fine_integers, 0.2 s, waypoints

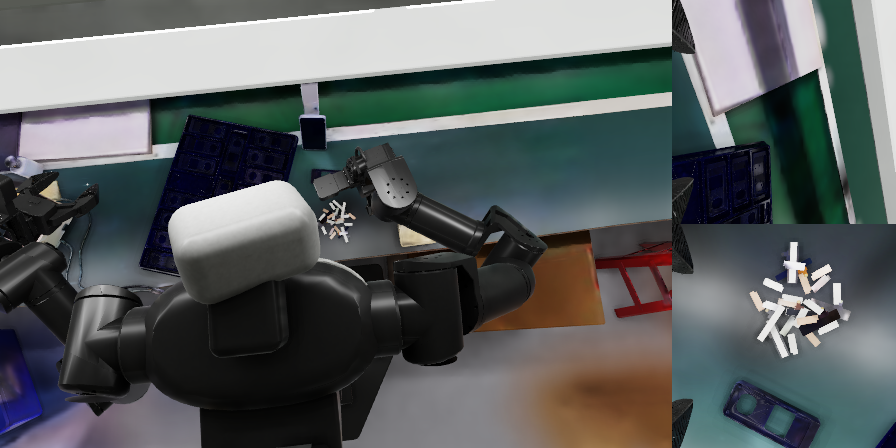R 318 -197 83, 3 5 -100, 96 28 4, 92. L 376 446 249, 74 -31 -60, -38 -92 1, 92. Camera 15 -100 1197, 20 -2 -98, -11 -99 0
31757,-19692,8330,-18752,-25143,-897,9240,37609,44602,24872,26133,-5124,13008,9240

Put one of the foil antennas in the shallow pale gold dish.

29955,-19451,6822,-17656,-25962,-100,9240,37609,44602,24872,26133,-5124,13008,9240
